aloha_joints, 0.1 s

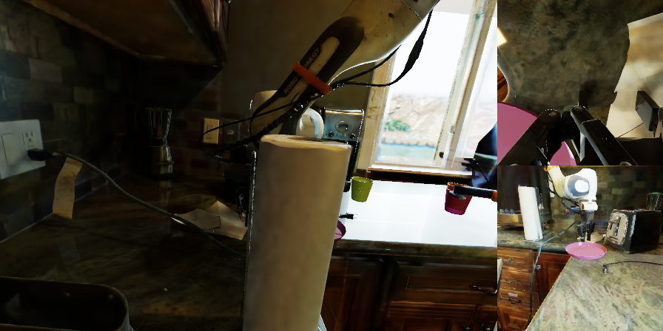R joints 31 23 -15 -123 8 146 73, 544 163 13, 0 0 -100, 88 47 0, 53. Camera 97 552 309, 77 -59 -22, -59 -80 8
[0.549, 0.398, -0.255, -2.150, 0.143, 2.541, 1.265, 0.60]

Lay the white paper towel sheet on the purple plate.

[0.545, 0.415, -0.252, -2.134, 0.142, 2.543, 1.266, 0.56]
